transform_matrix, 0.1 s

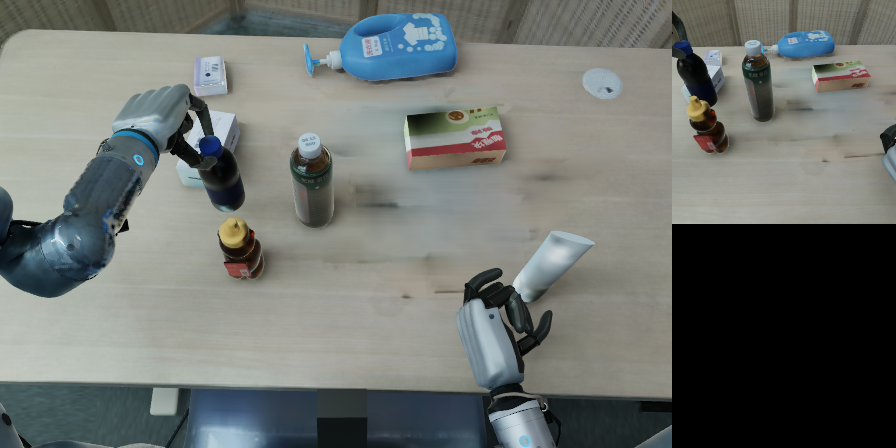R 262 -225 142, 59 -53 -61, 67 74 1, 70, tips -46 80 124, -60 139 133, -60 81 85, -71 68 75, -75 71 47. L 429 194 207, 10 -53 -85, 98 18 0, 27, tips -12 93 116, 4 120 138, 8 93 80, 28 73 79, 49 83 86. Camera 11 7 834, 45 2 -89, 4 -100 0
right matrix: -0.447 0.675 0.587 0.262 0.416 0.738 -0.531 -0.225 -0.792 0.007 -0.611 0.142; gripper: 0.070; thumb: -0.046 0.080 0.124; index: -0.060 0.139 0.133; middle: -0.060 0.081 0.085; ring: -0.071 0.068 0.075; little: -0.075 0.071 0.047
left matrix: -0.156 0.983 0.098 0.429 0.831 0.184 -0.525 0.194 -0.535 -0.001 -0.845 0.207; gripper: 0.027; thumb: -0.012 0.093 0.116; index: 0.004 0.120 0.138; middle: 0.008 0.093 0.080; ring: 0.028 0.073 0.079; little: 0.049 0.083 0.086

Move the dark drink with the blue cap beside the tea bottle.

right matrix: -0.446 0.675 0.587 0.262 0.417 0.738 -0.531 -0.225 -0.792 0.008 -0.610 0.142; gripper: 0.077; thumb: -0.046 0.080 0.123; index: -0.060 0.138 0.133
left matrix: -0.150 0.984 0.099 0.427 0.829 0.180 -0.530 0.173 -0.539 0.003 -0.842 0.196; gripper: 0.000
